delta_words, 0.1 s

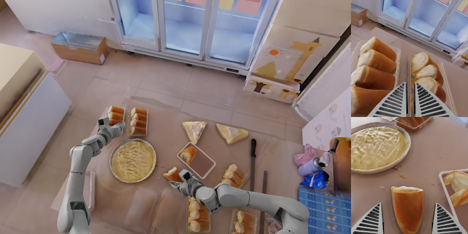R 13 1218 306, -40 78 48, 77 1 63, 91. L -331 1193 628, 21 67 71, 95 -32 2, 12. Camera 1294, 0 87 49, 100 0 0

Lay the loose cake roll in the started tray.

R left 4 down 21 away 4 cw 1 close 9 L right 0 open 2
